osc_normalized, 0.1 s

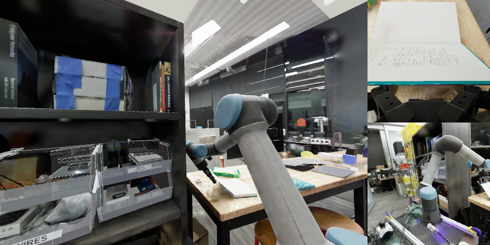R 616 -88 87, -20 -54 -82, -94 34 0, 85. Camera -71 473 459, 89 -45 2, -45 -89 -1

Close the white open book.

[-0.033, -0.086, 0.061, 0.000, 0.000, 0.000, -0.99]
